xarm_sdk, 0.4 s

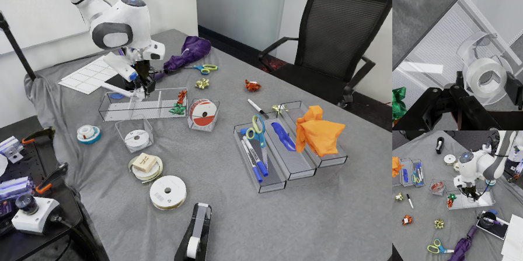R 552 50 78, -3 21 -98, -15 97 21, 53. Camera 259 -752 602, 41 62 -67, 80 -59 -6
arm.set_servo_cartesian([551.8, 50.1, 77.6, 168.0, 0.4, -171.1])
arm.set_gripper_position(514)

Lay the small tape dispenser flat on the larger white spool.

arm.set_servo_cartesian([545.0, 49.5, 161.8, 167.6, 0.0, -170.5])
arm.set_gripper_position(402)
